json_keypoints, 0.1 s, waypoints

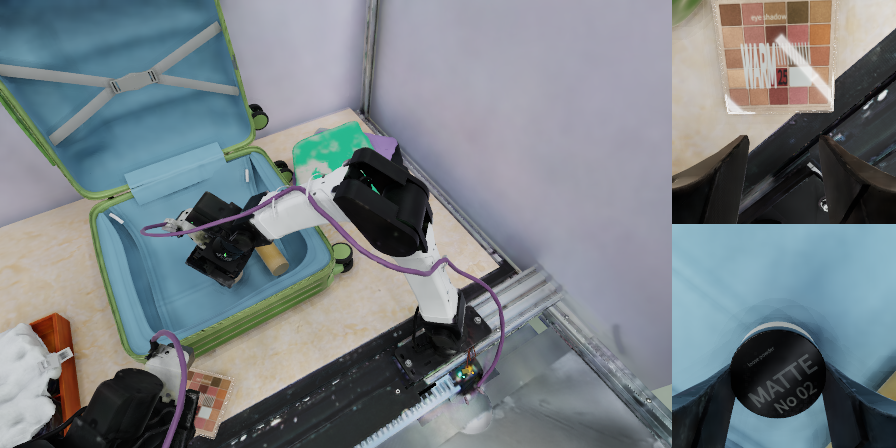R 356 16 47, 43 38 -82, 66 -75 0, 62. L 95 188 81, 37 -33 -87, -68 -74 -1, 51. Camera -114 3 753, 52 -29 -80, -49 -87 0
{"right": {"points": [304.9, -29.4, 145.8, 329.0, 46.3, 47.0, 383.0, -14.9, 47.0]}, "left": {"points": [50.9, 227.7, 184.9, 71.1, 161.7, 80.5, 119.1, 214.1, 80.9]}}

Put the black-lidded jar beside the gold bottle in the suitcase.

{"right": {"points": [303.0, -29.1, 138.5, 338.4, 30.2, 38.3, 365.3, 0.5, 38.3]}, "left": {"points": [51.8, 227.6, 185.3, 71.5, 162.2, 80.7, 118.8, 213.6, 80.8]}}
